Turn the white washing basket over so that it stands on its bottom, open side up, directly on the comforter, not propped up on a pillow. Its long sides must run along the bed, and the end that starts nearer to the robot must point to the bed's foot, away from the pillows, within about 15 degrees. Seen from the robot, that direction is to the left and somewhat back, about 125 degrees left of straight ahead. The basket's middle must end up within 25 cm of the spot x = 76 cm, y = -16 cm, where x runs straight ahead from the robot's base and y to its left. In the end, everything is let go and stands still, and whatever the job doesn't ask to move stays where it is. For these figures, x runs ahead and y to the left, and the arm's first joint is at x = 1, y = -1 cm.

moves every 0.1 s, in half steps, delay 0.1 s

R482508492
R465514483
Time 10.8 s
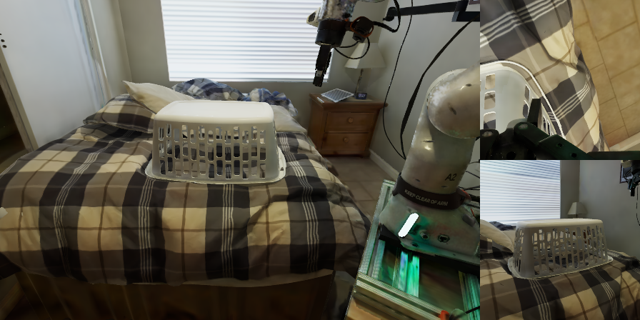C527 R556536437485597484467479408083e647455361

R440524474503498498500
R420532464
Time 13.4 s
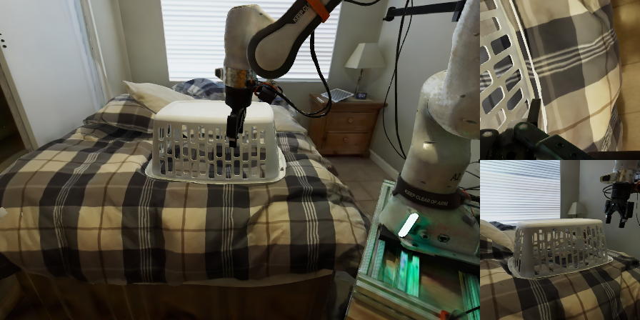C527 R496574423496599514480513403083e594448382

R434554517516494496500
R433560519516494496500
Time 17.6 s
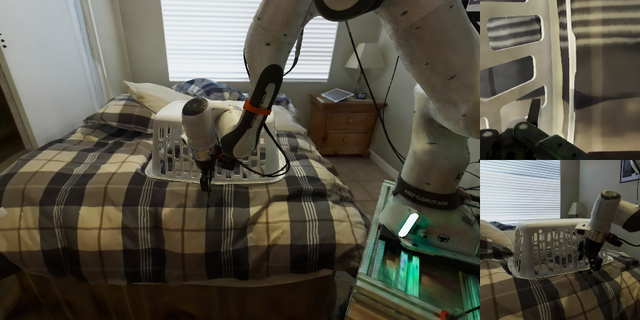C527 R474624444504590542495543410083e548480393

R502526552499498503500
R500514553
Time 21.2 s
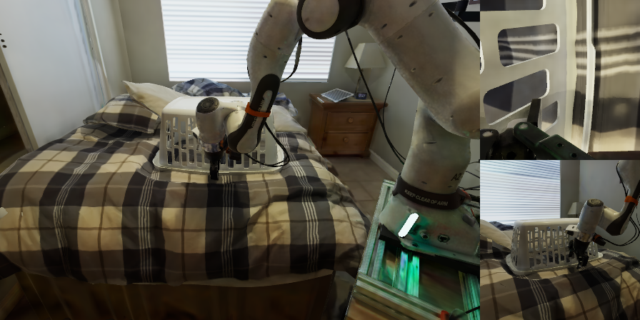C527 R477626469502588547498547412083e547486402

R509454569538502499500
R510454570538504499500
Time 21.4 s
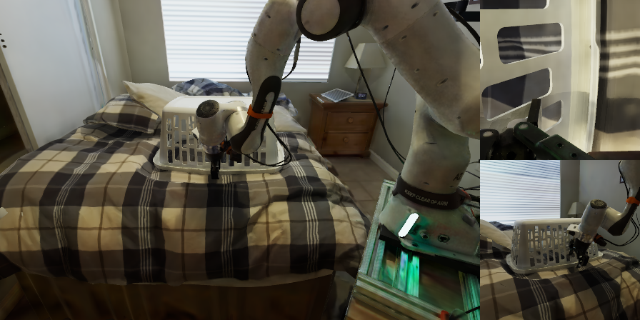C527 R478624471502584554499554416083e545485398

R510456570538504499500
R512456571540504498500
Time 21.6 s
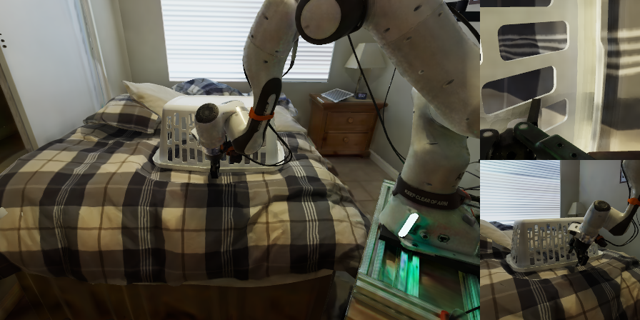C527 R477621472502578562498562422083e543486392

R513454573541506495500
R513454573541506495500
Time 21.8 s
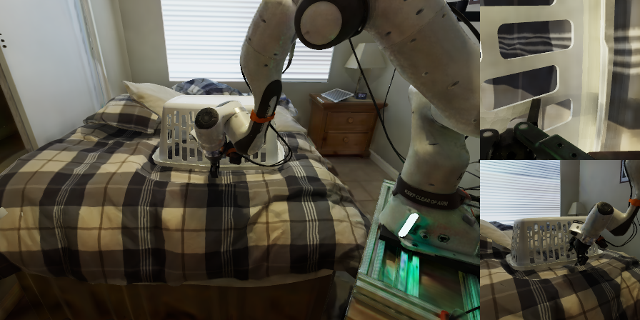C527 R477619474502573569498569427083e542487388

R512452574541506495500
R512452574539506496500
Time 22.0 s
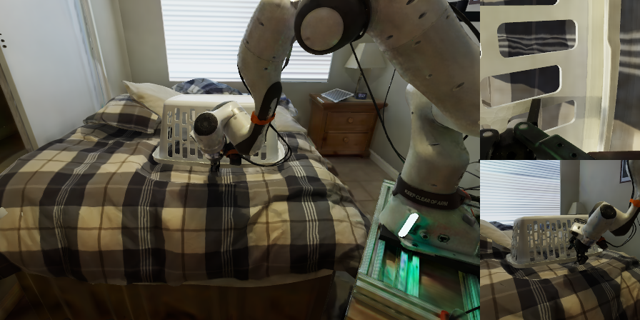C527 R478617475502568573498573432083e541488385

R512454574539506496500
R513454576539506496500
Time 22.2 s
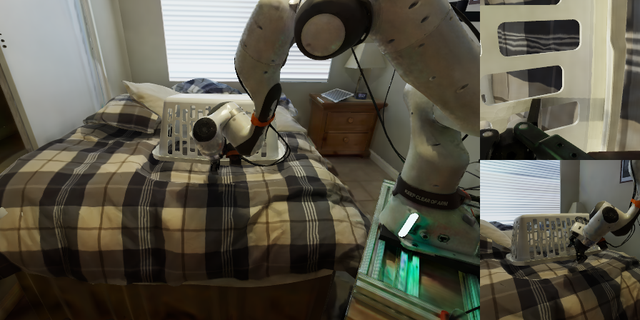C527 R478614477503562579498579438083e540489381

R513454576539506496500
R513454576539506496500
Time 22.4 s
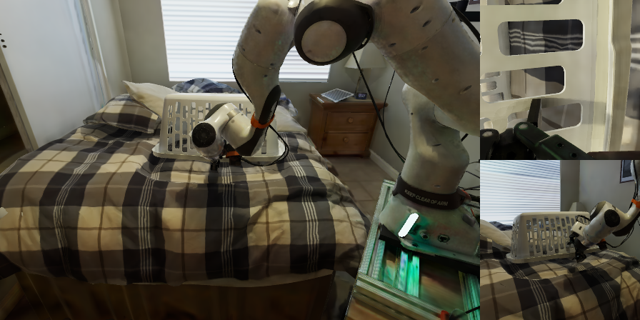C527 R478612479503555584498584445083e539491378

R513454576539506496500
R514456575537506497500
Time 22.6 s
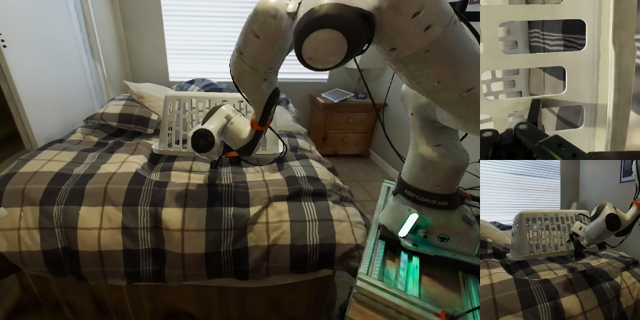C527 R478608481504547588498588453083e538492375

R514458575537506497500
R510478554526506497488
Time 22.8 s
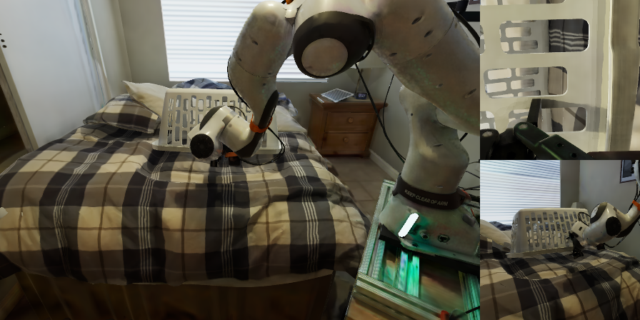C527 R477605484504539592497592461083e537494373

R504496537517506497488
R505508529508504498490
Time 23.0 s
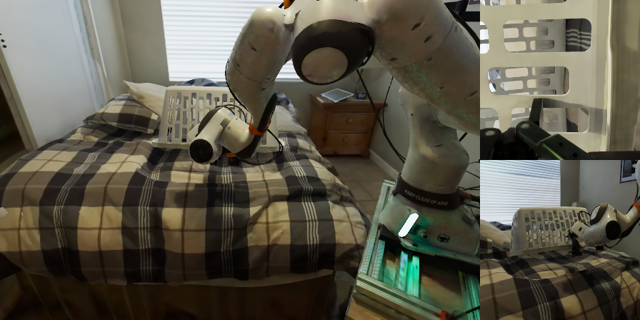C527 R477602485505533594497595467076e536496371

R510508526503504498479
R513502520501506497479
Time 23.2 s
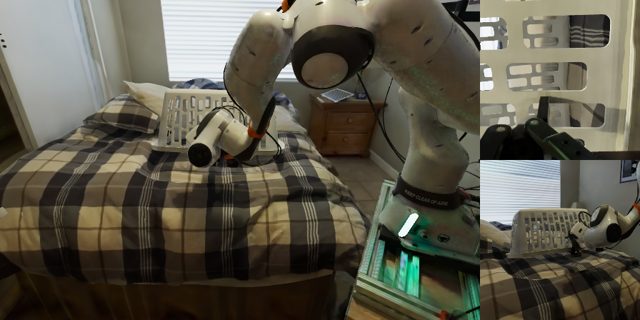C527 R476603484504531595497595470069e536498369

R516498516501506497481
R521500521499506498492
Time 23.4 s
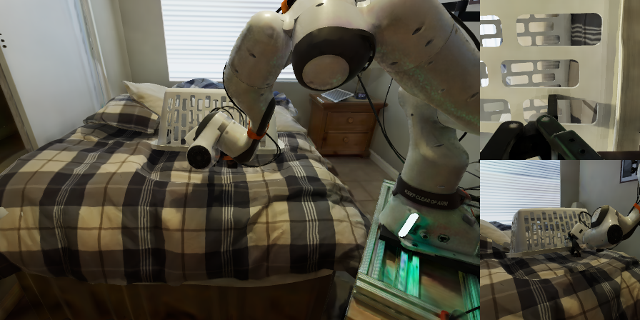C527 R475602483503529596497596471050e536498369

R526500518498508497475e502494515
R527500512498508497475
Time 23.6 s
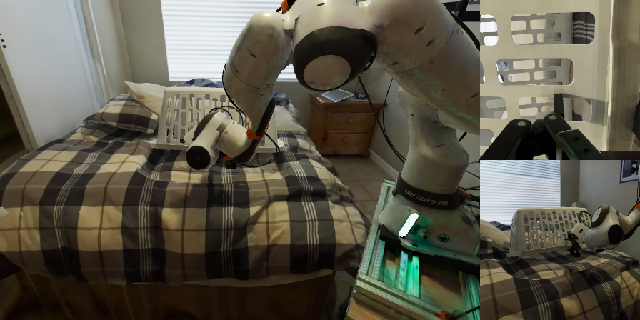C527 R474602483503529596497596471050e536498368

R525498504498508497475
R528498500496508497460e507482508
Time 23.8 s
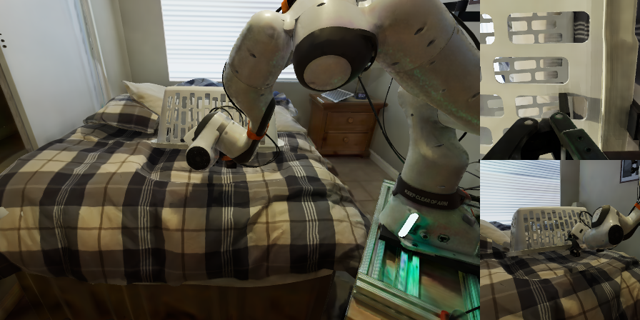C527 R474601482503528596497596472038e536498368

R531498501495508496467
R531500506494508497477
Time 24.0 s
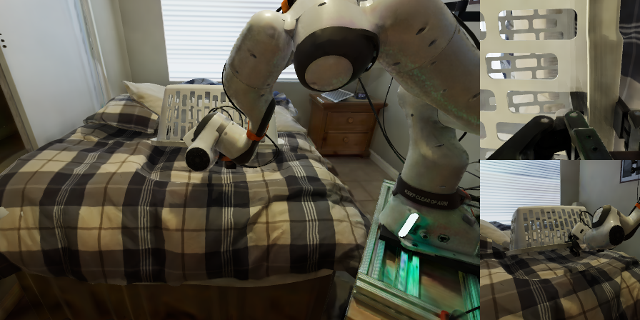C527 R474601481503528596498596472023e536498367

R531500506494508497479
R531500506494508497479
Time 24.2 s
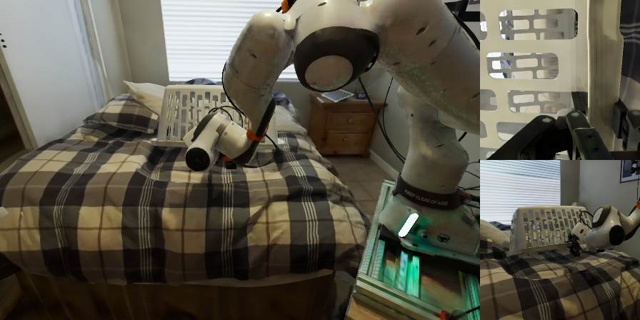C527 R474601481503528596498596472022e536498367

R531500506494508497479
R531500506494508497490
R531500506494508497490
R525500504495508498490
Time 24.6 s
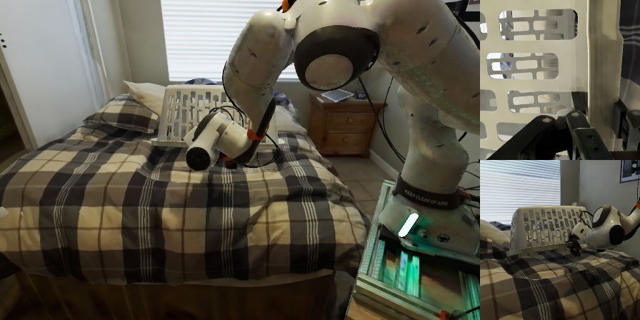C527 R475601482504528596498596472022e536497367

R518502504495506498490
R513504502496506497490
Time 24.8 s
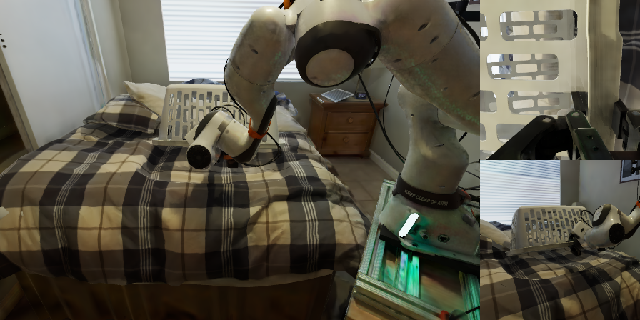C527 R476600482505529596498596471022e537496368

R509508500
R504510500
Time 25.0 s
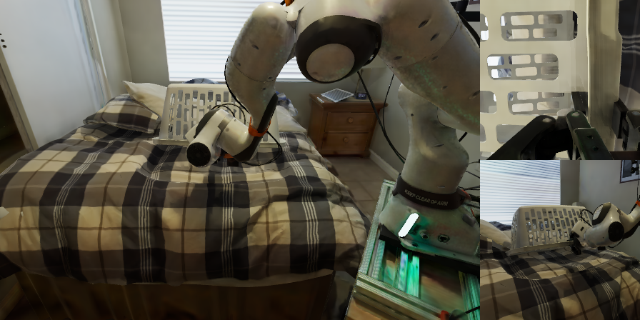C527 R477600482506530595498595470022e537495369

R502510499
R499508498
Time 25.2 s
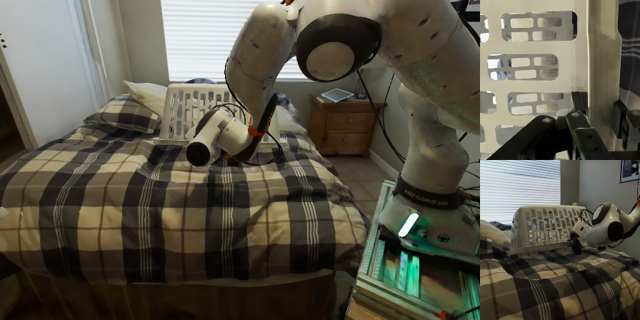C527 R478600482507530595498595470022e537495369

R497508499
R497506499
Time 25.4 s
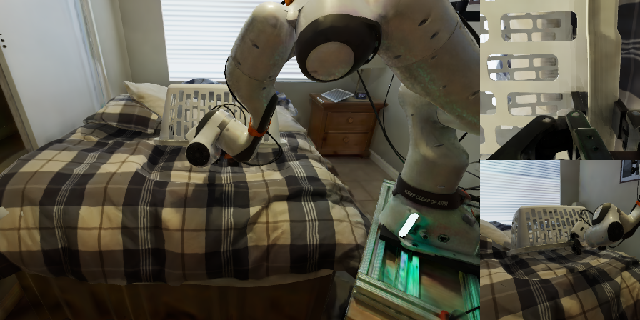C527 R478600482508530595498595470022e537495369

R496506500
R496504500
R496504500
R496504500
R496502500
R494502501
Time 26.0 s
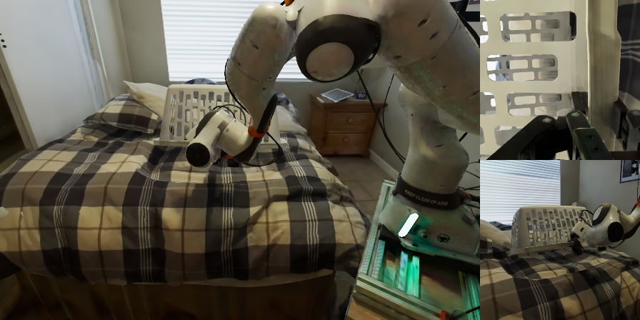C527 R478601482508530595498595470022e537495369

R494500501
R494500501
R490488494497498502490
R483476486494498501490
R475446473485498502490
